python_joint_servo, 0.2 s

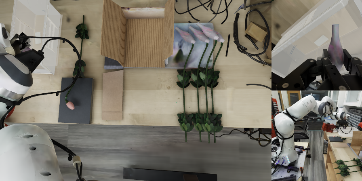R joints 32 58 7 -60 -17 144 -1, 716 520 134, 40 20 -90, -70 70 -15, 29. Camera 469 -8 865, 12 15 -98, 2 -99 -15
arm.servo_j([0.560, 1.006, 0.131, -1.054, -0.297, 2.518, -0.022])
arm.gripper.move(0.029)

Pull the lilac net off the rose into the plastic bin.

arm.servo_j([0.622, 1.148, 0.038, -0.948, -0.395, 2.637, -0.026])
